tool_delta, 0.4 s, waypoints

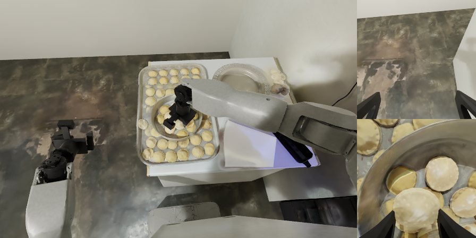R 20 729 357, -7 99 -14, -78 3 63, 48. L -393 669 270, -15 60 79, 99 13 9, 89. Base. Head -6 63. Camera 814, 1 89 46, 100 -1 0

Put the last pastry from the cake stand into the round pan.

R491498531501500501498 L500500500500500500500 E500500
